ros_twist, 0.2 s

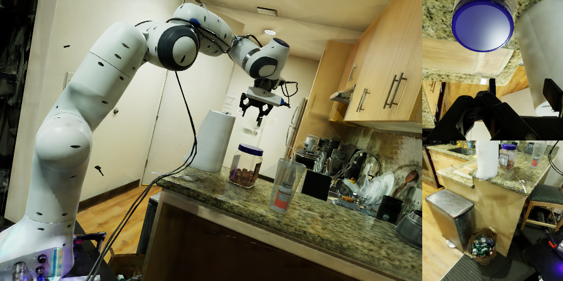R 749 75 305, 38 41 -83, -67 74 6, 61. Camera -211 -669 341, 71 69 -15, 70 -66 26

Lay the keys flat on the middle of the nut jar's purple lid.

twist: {linear: {x: 0.013, y: 0.118, z: 0.027}, angular: {x: 0.08, y: -0.15, z: 0.41}}
gripper: {position: 0.061}
